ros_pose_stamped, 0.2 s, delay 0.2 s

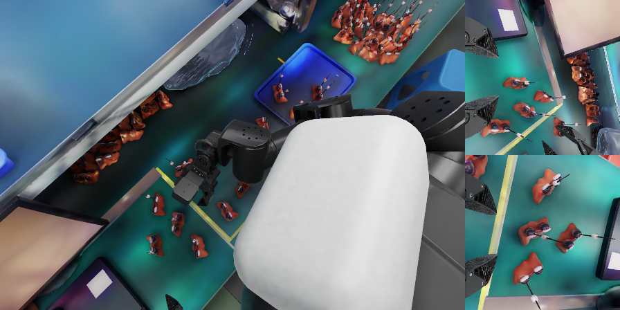R 308 84 75, 1 51 -86, 97 19 12, 58. L 165 317 174, 73 -19 -66, -33 -94 -10, 55. Camera 158 52 860, 18 -19 -96, -73 -69 0
right_pose: {position: {x: 0.3079, y: 0.0844, z: 0.0748}, orientation: {x: -0.602, y: -0.754, z: -0.209, w: 0.162}}
right_gripper: {position: 0.0577}
left_pose: {position: {x: 0.1653, y: 0.3170, z: 0.1736}, orientation: {x: 0.895, y: -0.171, z: 0.411, w: 0.025}}
left_gripper: {position: 0.0547}

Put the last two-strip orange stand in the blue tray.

right_pose: {position: {x: 0.3844, y: 0.0245, z: 0.0724}, orientation: {x: -0.756, y: -0.574, z: -0.259, w: 0.179}}
right_gripper: {position: 0.0596}
left_pose: {position: {x: 0.1655, y: 0.3171, z: 0.1737}, orientation: {x: 0.895, y: -0.171, z: 0.411, w: 0.026}}
left_gripper: {position: 0.0552}
